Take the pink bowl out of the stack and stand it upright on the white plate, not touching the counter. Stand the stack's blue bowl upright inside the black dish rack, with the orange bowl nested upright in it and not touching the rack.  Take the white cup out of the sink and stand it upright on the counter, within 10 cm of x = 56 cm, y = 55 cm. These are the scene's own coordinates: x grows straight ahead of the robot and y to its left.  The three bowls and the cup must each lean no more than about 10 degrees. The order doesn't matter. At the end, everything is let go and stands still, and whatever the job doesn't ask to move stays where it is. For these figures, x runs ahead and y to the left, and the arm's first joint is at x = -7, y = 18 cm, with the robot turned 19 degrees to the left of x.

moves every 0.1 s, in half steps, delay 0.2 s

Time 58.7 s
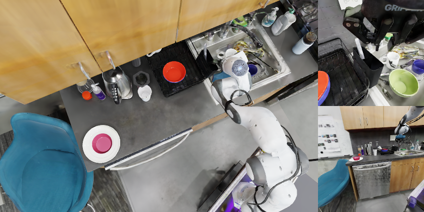C575 R594806399504587550403492521029e613724255

R603610585510506488508
R593626605507502490500
R586636619507502490507
R578640631507500492500
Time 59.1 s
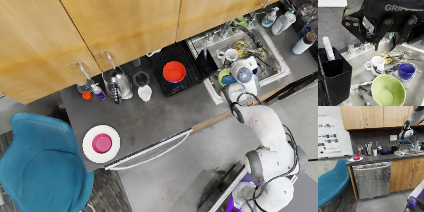C575 R615818403515582555405497530036e614727260

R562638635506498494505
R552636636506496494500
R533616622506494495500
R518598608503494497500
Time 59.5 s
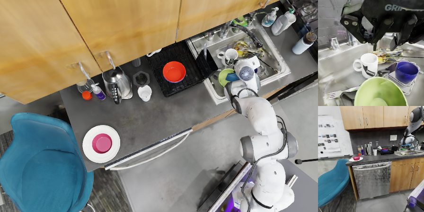C575 R629837415519580556406499534042e614741275

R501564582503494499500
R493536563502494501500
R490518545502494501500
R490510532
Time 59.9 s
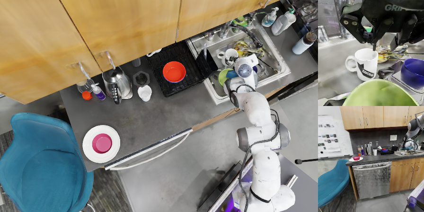C575 R633850426521579557406500534043e616754285

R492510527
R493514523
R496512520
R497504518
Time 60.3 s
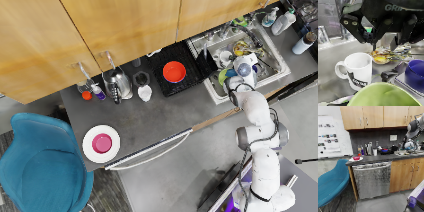C575 R633850428520579559406500533043e616757286

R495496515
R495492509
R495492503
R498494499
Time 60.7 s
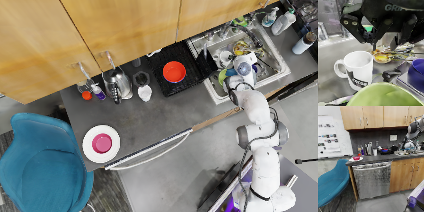C575 R632852430519579558405500531043e617760288

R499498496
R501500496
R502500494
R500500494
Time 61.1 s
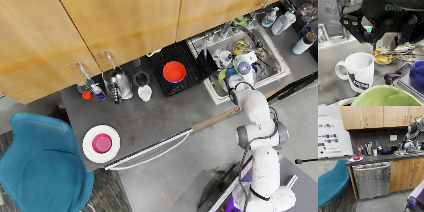C575 R632851431519579559405500531043e617760288

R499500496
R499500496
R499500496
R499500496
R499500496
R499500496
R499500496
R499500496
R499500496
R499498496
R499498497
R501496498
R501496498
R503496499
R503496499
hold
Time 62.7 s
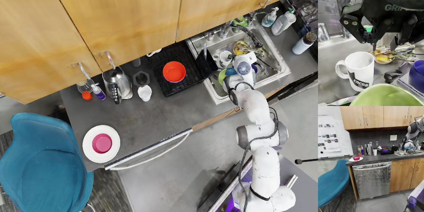C575 R632852431519579558405500531043e617760288

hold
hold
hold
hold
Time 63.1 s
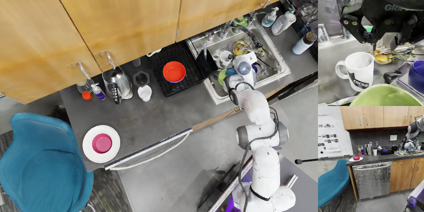C575 R632851431519579558405500531043e617759288

R491510503498492499500
R481518507494484500500
R470530509491476503500
R466536515488470505500
R479540527490476505500
R490540539494482505500
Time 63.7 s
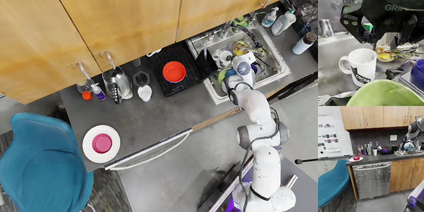C575 R629854430515581557403501524043e619760288

R500546548499490502500
R504552554501494503500
R504552554
R507546552
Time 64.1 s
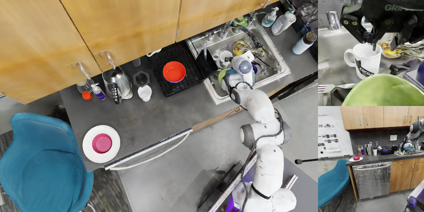C575 R626859431509583554401501515043e623763290

R507540550
R510534549
R508524542
R508518536
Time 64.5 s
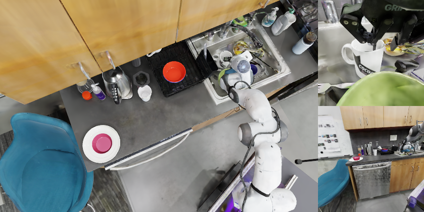C575 R626865434509584554401501514043e624770292

R507512530503500503460
R507508525501500503460
R508506521501500503460
R508506521501500503471
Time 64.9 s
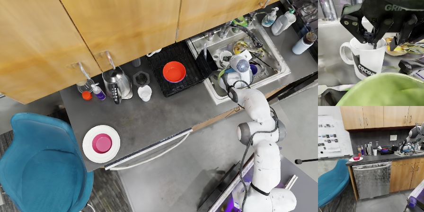C575 R626867436509583555401501514035e624775293

R508502521503500503481
R505498518504500501491
R504498514504500501491
R500498513502500501491
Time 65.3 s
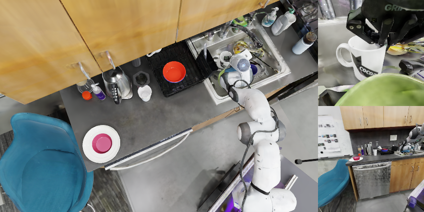C575 R627868437508584554401500514010e625777294

R499498510
R498498506
R499498504
hold
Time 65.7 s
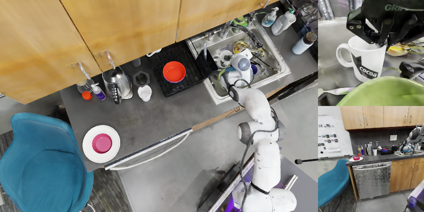C575 R627868439508583555401500515010e626778294

hold
hold
R498474499
R498450499
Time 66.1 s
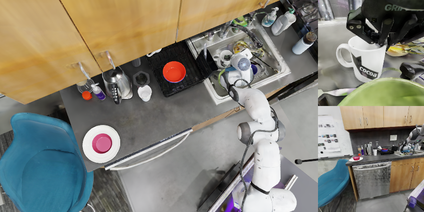C575 R627868439508583555401500515010e626778294

R494418500
R490384499
R482336492
R476300482
R470292457
R467300431
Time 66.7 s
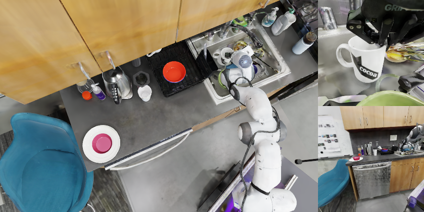C575 R627858441508583555401500514010e625774293

R469336417
R476370411
R489416423
R499448437
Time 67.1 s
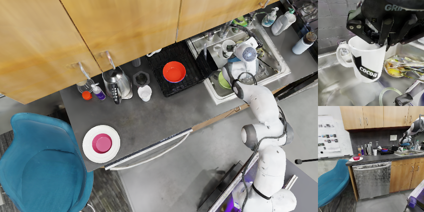C575 R622833439507582556401499513010e624759288

R507466452
R510472461
R508470469
R506464473
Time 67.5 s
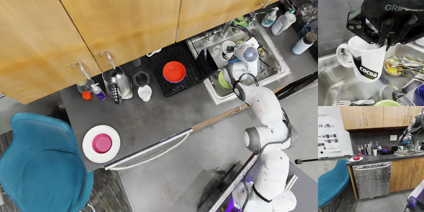C575 R620829433506584554401499513010e623751284

R505462477
R503470478
R502484482
R502500486
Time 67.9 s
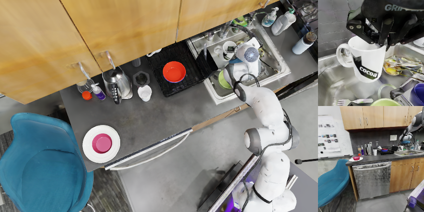C575 R621825432507583555401500513010e623748282

R502510494
R502512501
R502508507
R501502509
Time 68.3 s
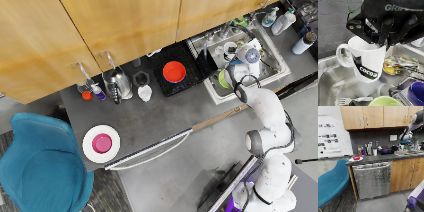C575 R621824429507584554401499515010e623745280

R501500511
R499500510
R499500510
R499500510
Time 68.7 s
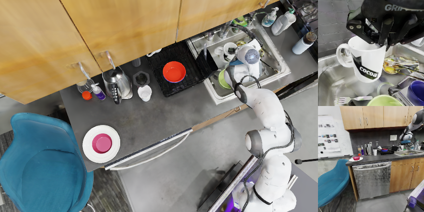C575 R621824429508584554401500515010e623745280

R500500508
R500500508
R500500508
R500502506
R501502504
hold
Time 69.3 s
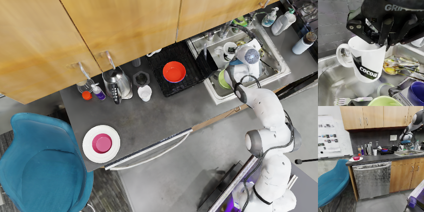C575 R621824429508583555401500514010e623745280

hold
hold
hold
hold
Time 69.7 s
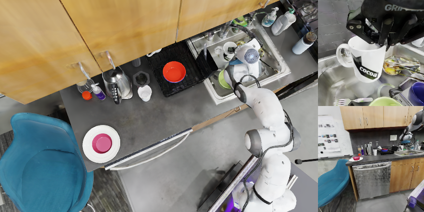C575 R621824430508583555401500514010e623746280

R515500473
R528500446
R546500401500498500491
R561498358
R571494321498494499491
R573490294496492499491
R556490274496492501491
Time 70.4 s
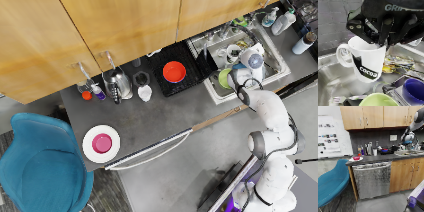C575 R628826423508582557401500515010e625740276

R537490262496490501490
R479492265496480501491
R432494275496470501491
R379492305497462501491
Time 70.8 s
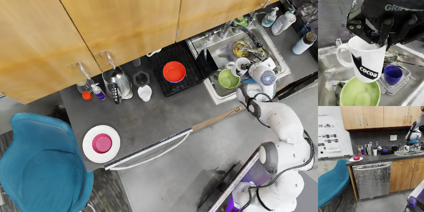C575 R638825401508582557401500514010e628727262

R351492334497460501490
R338492361500462500490
R338492380500464500491
R341494391501466498491
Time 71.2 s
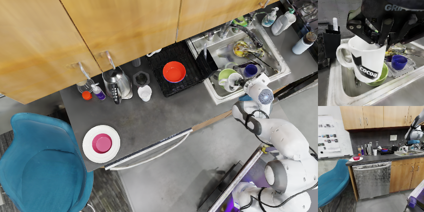C575 R621825378498583556400499497010e628718246

R342494396501466498491
R345494401503466499491
R344494403503466499491
R347494406503466499490
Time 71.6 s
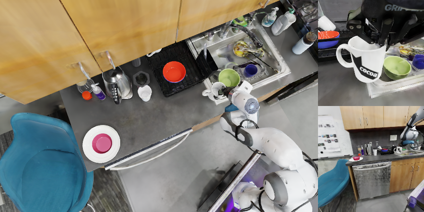C575 R595825366488583554402499479010e624715239

R347494406501466498491
R348494408501468498491
R350496411501468498491
R351496413501468498490
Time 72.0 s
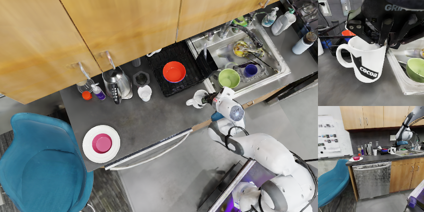C575 R568825356478583551408499462010e620714236

R349496419503466499490
R345496426501466498490
R339500431500468500491
R338504436498470499490
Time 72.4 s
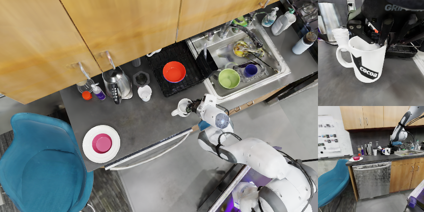C575 R544824344469583547416500446010e617715235

R335508438499474497490
R334510440499476497491
R334510442499476497490
R335510446497476497490
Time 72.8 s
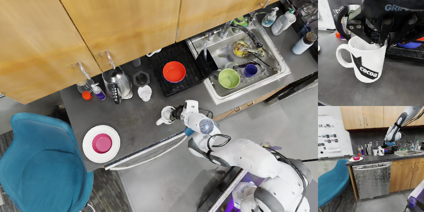C575 R519823333462582542426500433010e612717238

R334510448499476497490
R339510452499478497490
R345512453499478497490
R377528465499482496490
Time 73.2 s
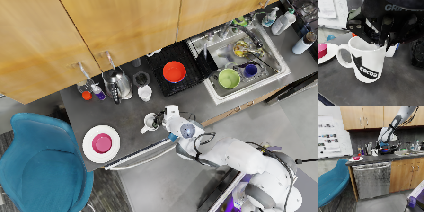C575 R494824324456582537435499424010e604721243

R403542474499486496490
R443548486499492496490
R470548495
R489538501
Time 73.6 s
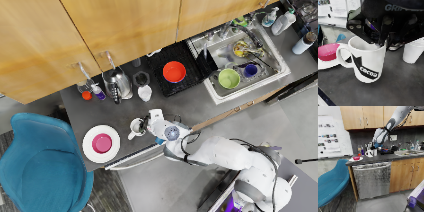C575 R476827318453582532442499419010e595727248

R494528498
R495516494
R494506492
R495500490501500503532
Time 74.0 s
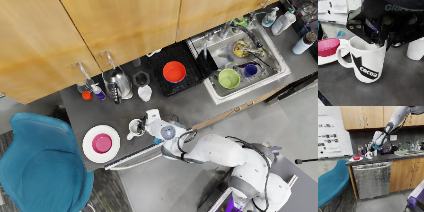C575 R474833319455584531442499418010e592730250

R495498490501498503532
R497498489501498503532
R502506486501498498522
R507510485501498498512
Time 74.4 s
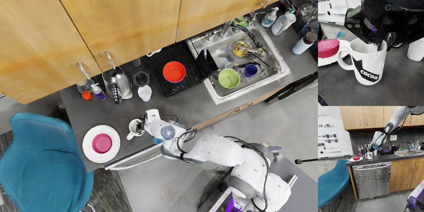C575 R473832319454583532442499418026e591731250

R508510488
R509510490
R510508495
R509504497
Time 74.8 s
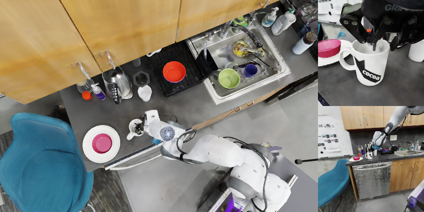C575 R472833318454583532443500418043e591731250

R505500497
R503498497
R503496499
R503496499
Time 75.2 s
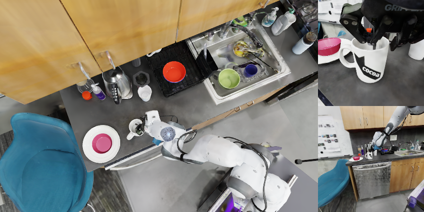C575 R473834318454583532443500418043e591731250

R503496499
hold
hold
hold
hold
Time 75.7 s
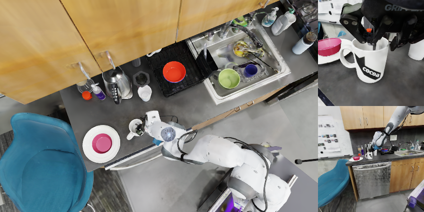C575 R473833317454583532443500418043e591730250

hold
R508474496
R513450492
R526424483500500500509
R540410473499500497509
R564402457497500495531
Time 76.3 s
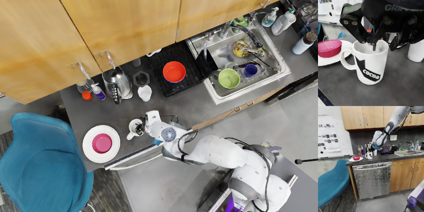C575 R473830317453582533443500418044e593729248

R580396445497500495524
R583410444498498493534
R579426447498498493524
R558456462498498493515
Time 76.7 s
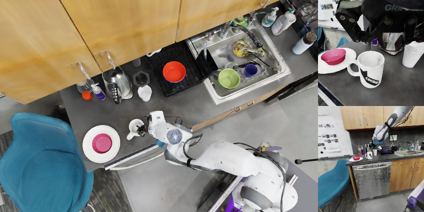C575 R479815313452581533442499419069e601721241

R539482477498498493505
R521500488497498495500
R510508495495496496500
R503506497495496496500
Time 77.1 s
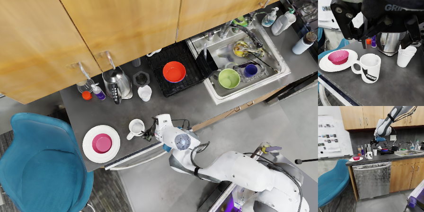C575 R486807308453582534442500419089e608716231

hold
hold
R496498501
R495496503
